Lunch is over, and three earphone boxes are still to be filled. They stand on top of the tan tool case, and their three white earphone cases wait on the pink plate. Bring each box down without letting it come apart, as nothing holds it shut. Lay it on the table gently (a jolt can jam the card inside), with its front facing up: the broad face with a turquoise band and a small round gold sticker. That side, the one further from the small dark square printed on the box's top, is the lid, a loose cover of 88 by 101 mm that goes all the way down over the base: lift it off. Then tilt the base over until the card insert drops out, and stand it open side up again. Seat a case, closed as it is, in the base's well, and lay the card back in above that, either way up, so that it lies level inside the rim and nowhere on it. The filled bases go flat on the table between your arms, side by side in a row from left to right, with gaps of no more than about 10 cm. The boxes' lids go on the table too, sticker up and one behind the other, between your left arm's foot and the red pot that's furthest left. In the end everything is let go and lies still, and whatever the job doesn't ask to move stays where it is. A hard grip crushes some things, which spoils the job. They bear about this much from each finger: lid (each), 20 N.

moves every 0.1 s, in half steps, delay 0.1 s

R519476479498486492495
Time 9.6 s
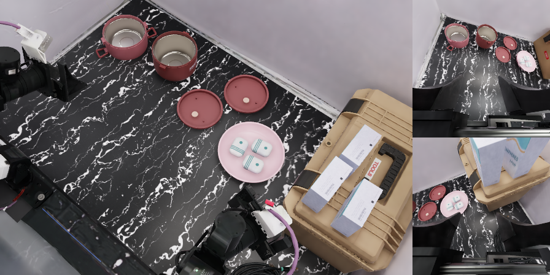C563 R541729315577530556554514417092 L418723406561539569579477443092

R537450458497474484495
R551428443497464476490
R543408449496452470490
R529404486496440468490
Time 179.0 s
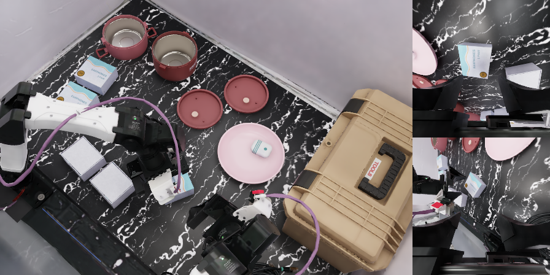C563 R505740316486562577575558467092 L476763353525594478409515460091

R515492509506502494500 L521508487504510496500
R508496505 L515506487504508496500
R504498504 L511502487504506496500
L509502489504506498500
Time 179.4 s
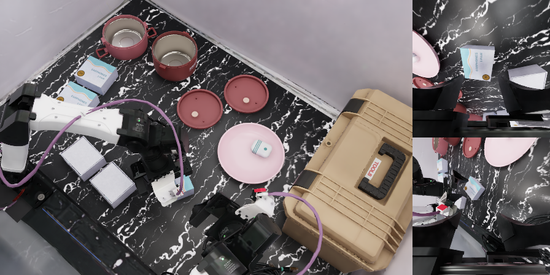C563 R507738317489560579576556468092 L478764353526594478409517462091

L507502490502506498500
L505502490
L505502490
L503502490
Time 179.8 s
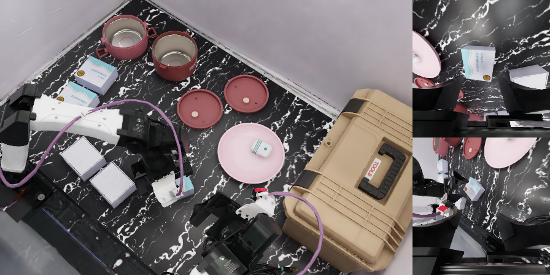C563 R508738317489560579577556468092 L478764352527594478409517463091

L504502494
hold
hold
hold
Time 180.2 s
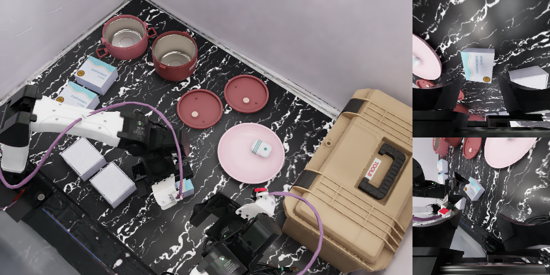C563 R508738317489560579577556468092 L479764351526594478408518465091

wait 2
R498502498504476470500 L500516500500496500500
R498502498508452439500 L500534498500492500500
R498502498513430413500 L500546498500494502500
R498502500514418397500 L492556499500494504500
R502504500509438421500 L494548500500496506500
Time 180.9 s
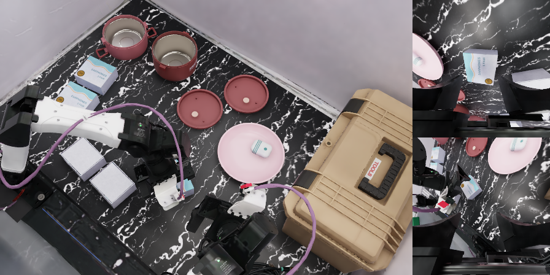C563 R507738317488559580592536487092 L481766351529593479409520465091

R504504500505460448500 L498534502498496504500
R506506500500480474500 L506520504
R502508500499488486500 L508514505
R500506500498492492500 L510510505496496506500
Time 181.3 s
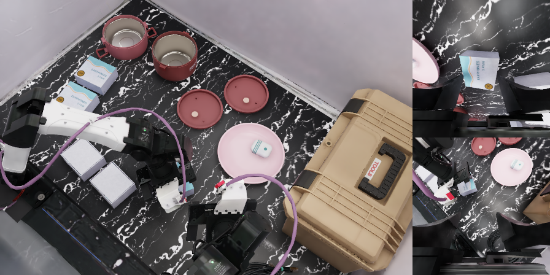C563 R508737317487558580599511508092 L481771351527594479408519465091

R498506500498496496500 L512504505497496508500
R498506498 L506506506493496514500
R496506498 L496510506489496523500
R498506498 L488516507488496527500
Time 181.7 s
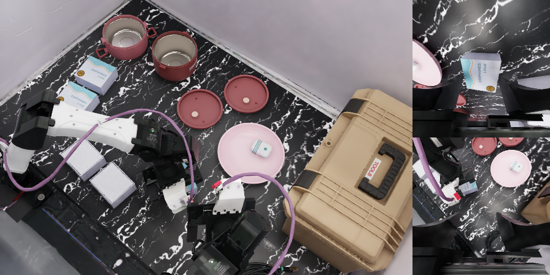C563 R508738317487559580599508510092 L485772351526594479408517464091

R498504498 L482520505486498531500
R498504498 L476524502486498529500
R498504498 L474526500488498525500
R498504498 L472520498489498519500
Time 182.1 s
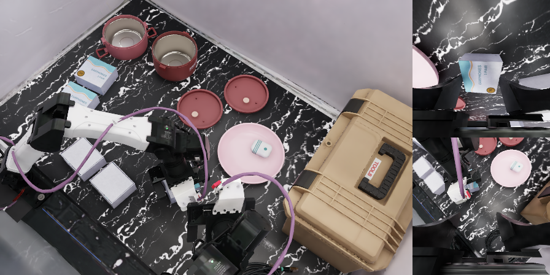C563 R508738317487559580599508510092 L487774352517596476407507463091

R498502498 L472510498491500515500
L476502498491500511500
L480500497493500508500
L480500497493498508495
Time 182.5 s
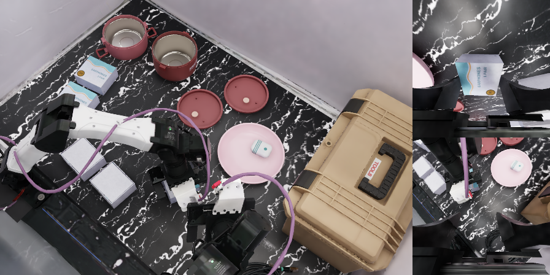C563 R508738317487559579599508510092 L486776352514596476407504463091

L480500497493498508495
L480500499493498508490
L482500497495498508490
L484500497497498508495
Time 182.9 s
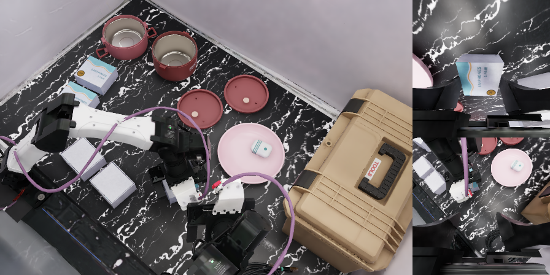C563 R508738317487559579599508510092 L486776352513595473407503463089

L486502499498498506495
L490480499500498504495
L494456498500498502505
L496436500
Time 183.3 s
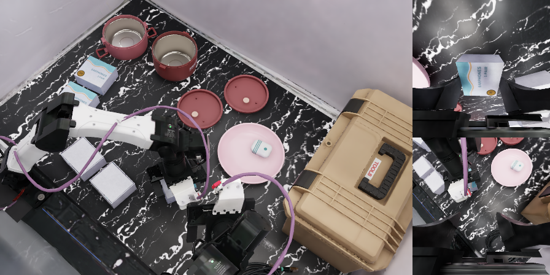C563 R508738317487559579599508510092 L484775352510596472407499463089

L506420500
L508410501
L506404502
L504428502
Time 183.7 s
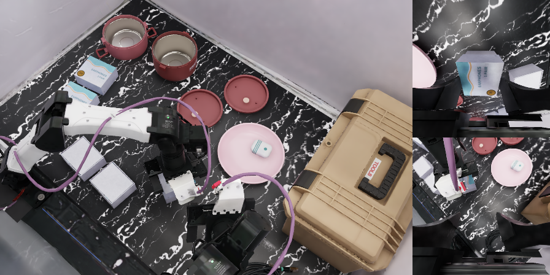C563 R508738317487559579599508510092 L484764352510595472407499463089

L475450512502492500500
L445476525502486504500
L444484528502486504500
L446466535503484492500
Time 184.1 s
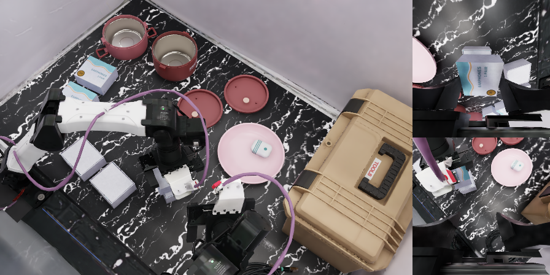C563 R508738317487559579599508510092 L478759353506596471408494460089

L454460535503482482500
L444474538505482484500
L446480541505480482500
L455486543505480480500
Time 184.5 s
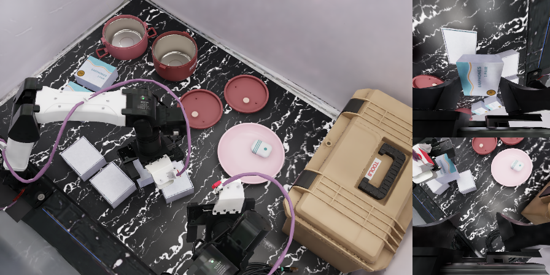C563 R508738317487559579599508510092 L465756358504596472412490453089

L455492543507480480500
L455492543507480480500
L455492543507482482500
L453494545507482482500
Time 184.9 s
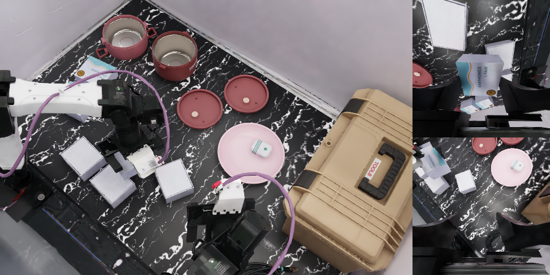C563 R508738317487559579599508510092 L452756364508596472417491445089

L451496547507482484500
L447498545507482484500
L447498545509484483500
R489514523504494502500 L447500545509484485500
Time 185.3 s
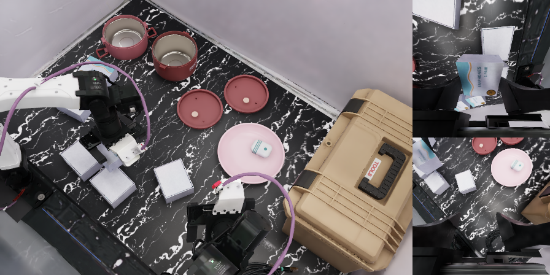C563 R508738317487559579599508510092 L440756370512596474424492435089

R477528544508490505500 L445500546509486485500
R470538564512488507500 L445504548509488487500
R473534576516490507500 L441504548509488487500
R481524583522492503500 L441506546509490489500
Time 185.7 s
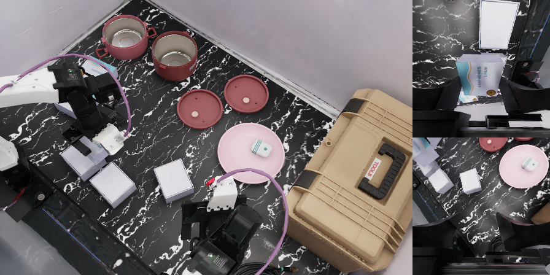C563 R502745321478559578598514516092 L428757376517596476432494427089

R485518587526492500500 L439506546507490490500
R486516589528492500500 L435506542507492492500
R486514591528492502500 L431508542506492494500
R484512593530492502500 L428508541508492494500
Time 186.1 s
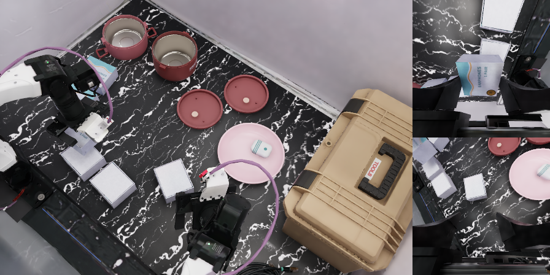C563 R497753331470554578595519523092 L417757383521595479440496420089

R482510593530492502500 L428510539506494496500
R490496571528494498500 L452508527506500496500
R492490567528494498500 L457508525506502498500
R494486563528496498500 L461508522506502498500
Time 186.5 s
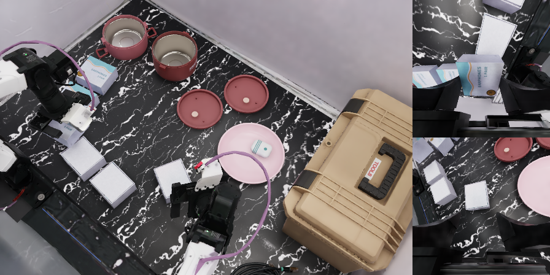C563 R493759341464549580593521529092 L406758389524595482447497415089

R488494561524494500500 L457510523506500498500
R489494545520494501500 L469508518506502498500
R493488541520496499500 L475506516506504498500
R492484537520496499500 L479506513506504498500
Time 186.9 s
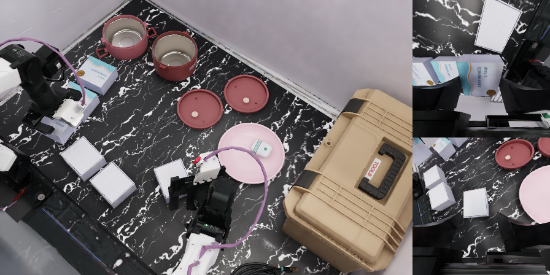C563 R492762347462544581592521532092 L400758392525595482450497413089

R488488535518494499500 L477508515506502498500
R490492531516494501500 L479508513506504498500
R492490527514496499500 L483508511506504500500
R492490525514496499500 L485506511506504500500
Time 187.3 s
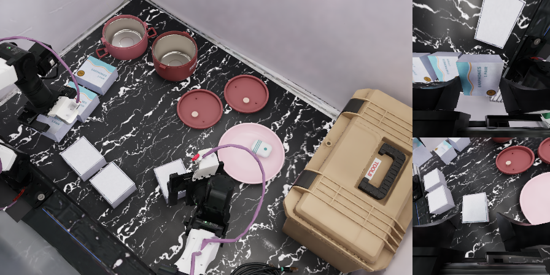C563 R490763351460541582592521534092 L397758393526595483452497412089

R490490525514494499500 L485506509506502500500
R492490525514494499500 L483506511506502500500
R495490518512496499500 L487506509506504500500
R495482514512496499500 L492506506506504500500
